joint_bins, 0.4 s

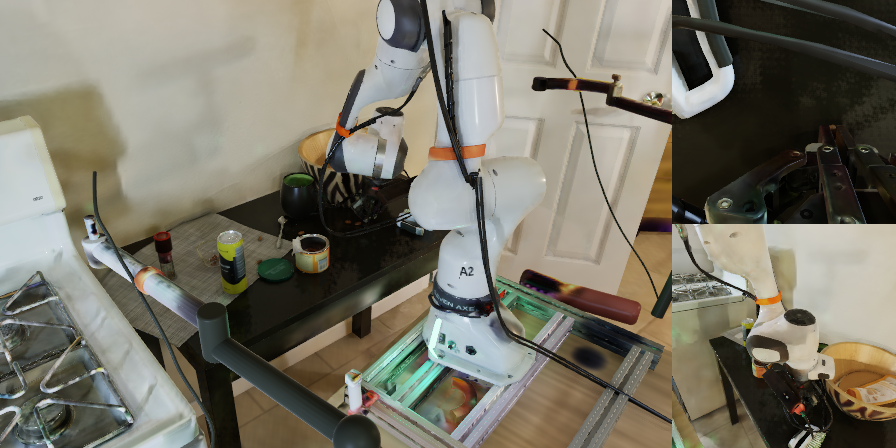R joints -28 21 2 -144 30 175 -46, 428 -233 16, 17 -2 -98, 17 98 1, 8. Camera -426 849 859, 57 -63 -52, -74 -67 0

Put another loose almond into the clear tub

179 88 97 106 89 111 188 0
